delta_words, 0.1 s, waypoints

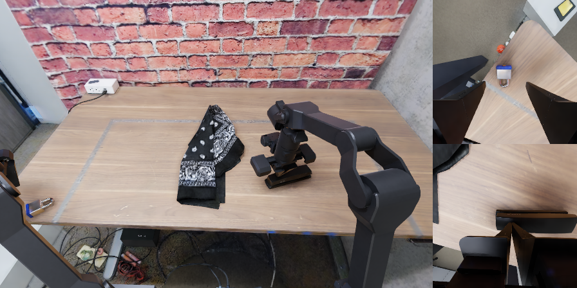R 191 581 422, 0 100 1, 95 0 30, 0. L -565 539 333, 2 100 -2, -55 3 84, 69. Camera 633, -1 72 69, 100 1 0

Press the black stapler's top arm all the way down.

R down 6 tipaway 0 L right 0 tipaway 0 open 1
